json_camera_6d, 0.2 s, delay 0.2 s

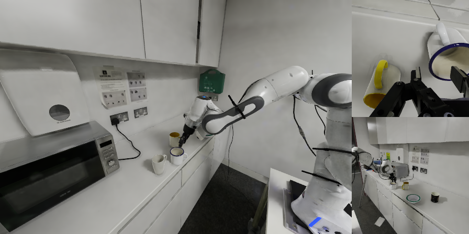R 42 178 740, -30 82 49, -49 31 -82, 50. Camera 551, 0 -93 -36
{"arm": {"position": [0.042, 0.178, 0.740], "rotation": [0.822, 0.481, -0.306, -0.486, 0.312, -0.816], "gripper": 0.050}}

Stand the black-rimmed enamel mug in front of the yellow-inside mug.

{"arm": {"position": [0.040, 0.177, 0.741], "rotation": [0.823, 0.480, -0.305, -0.485, 0.312, -0.817], "gripper": 0.050}}
